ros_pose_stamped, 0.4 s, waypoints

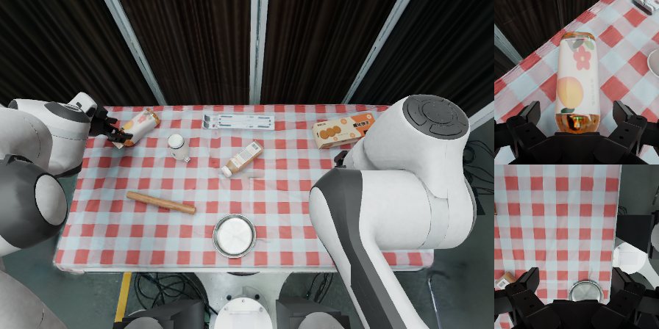R 332 -252 315, 1 1 -100, -100 1 -1, 85. L 659 381 76, 37 -37 -85, -70 -72 1, 85. Camera 167 -45 893, 39 -1 -92, -2 -100 0
right_pose: {position: {x: 0.3317, y: -0.2519, z: 0.3150}, orientation: {x: -0.704, y: 0.710, z: 0.001, w: 0.007}}
right_gripper: {position: 0.0849}
left_pose: {position: {x: 0.6589, y: 0.3812, z: 0.0761}, orientation: {x: 0.891, y: -0.362, z: 0.253, w: 0.108}}
left_gripper: {position: 0.0849}

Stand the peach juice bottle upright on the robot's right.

left_pose: {position: {x: 0.6726, y: 0.3645, z: 0.0319}, orientation: {x: 0.888, y: -0.368, z: 0.253, w: 0.109}}
